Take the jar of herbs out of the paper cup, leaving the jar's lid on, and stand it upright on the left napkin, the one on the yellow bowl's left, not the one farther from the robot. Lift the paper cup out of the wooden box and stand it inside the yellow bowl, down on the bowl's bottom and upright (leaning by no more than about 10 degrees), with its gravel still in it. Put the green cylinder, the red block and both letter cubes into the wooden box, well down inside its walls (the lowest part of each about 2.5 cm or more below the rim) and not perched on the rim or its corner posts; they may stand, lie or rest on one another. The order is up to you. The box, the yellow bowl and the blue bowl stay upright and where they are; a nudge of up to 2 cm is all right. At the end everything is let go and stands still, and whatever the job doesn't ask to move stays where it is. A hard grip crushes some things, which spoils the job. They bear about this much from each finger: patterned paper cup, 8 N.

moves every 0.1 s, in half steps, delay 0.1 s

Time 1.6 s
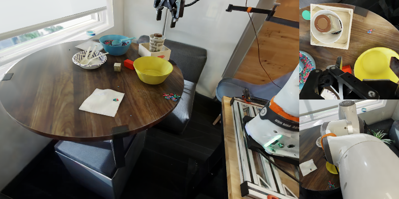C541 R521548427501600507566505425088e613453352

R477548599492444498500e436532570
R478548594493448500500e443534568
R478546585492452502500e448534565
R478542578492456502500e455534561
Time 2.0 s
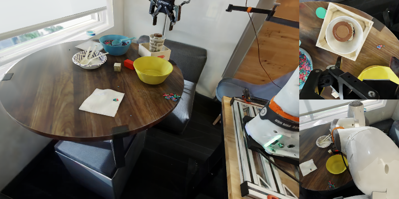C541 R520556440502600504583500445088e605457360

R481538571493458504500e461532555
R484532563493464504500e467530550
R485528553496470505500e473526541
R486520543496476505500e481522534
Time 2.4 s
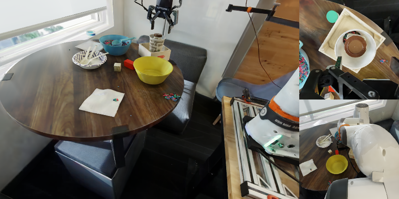C541 R520562449502600501592499461088e600460366

R486512531498482504500e485516525
R487504521498490504500e491512517
R486498513499494505500
R487494510499496505500
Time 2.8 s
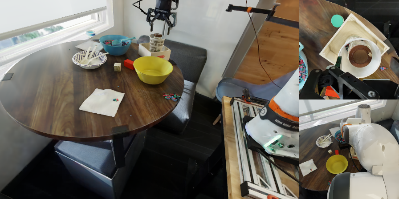C541 R520564452502600501594498466088e599462369

R489494509499496505500
R489494509498496504500
R492496507
R494500506
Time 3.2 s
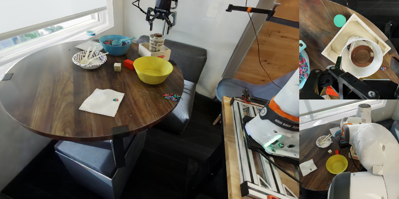C541 R519563452501600501595499468088e599462369

hold
hold
hold
R502498496
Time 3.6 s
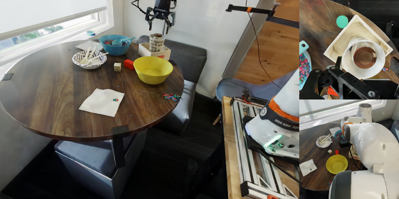C541 R518563453500600500595500468088e598463370

R504498495
R504498495
R504498495
R503498498
R503498498
hold
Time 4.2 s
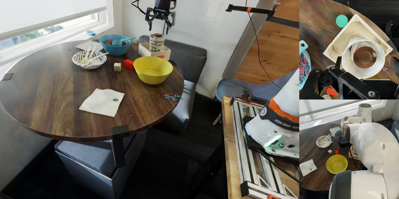C541 R518564453500600500595500468088e598463370

hold
R501504497
R499510498
R499510498
R499510498
R499510498
R499510498
R499510498501502502460
R499508498501502502460
R499504498501502502460
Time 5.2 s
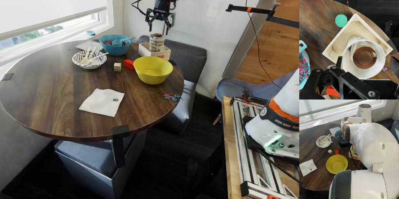C541 R519565453501600499595499468076e598463371

R498502501501502502460
R498500501501502502460
R498500501503502501460
R498500501503500501460
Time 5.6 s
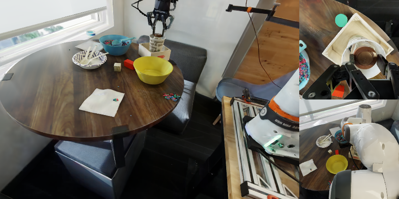C541 R518565453500600499595499468044e598463371

R500500500503500501460
R500500500501500502460
R500500500501500502460
hold
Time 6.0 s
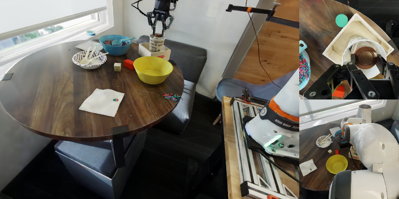C541 R518565453500600499595500468044e598463371

hold
hold
hold
R500472500
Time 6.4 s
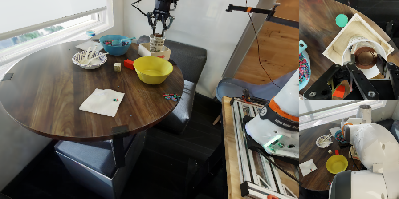C541 R518565453500600500595500468044e598462370

R500444500
R500416500
R502392499
R504380495
R504376495
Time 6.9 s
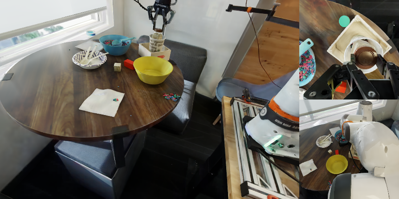C541 R518557453498600502595502468044e600461368

R502380487497500495490
R498386480497502495490
R487402461497502495490
R478416443497502495490
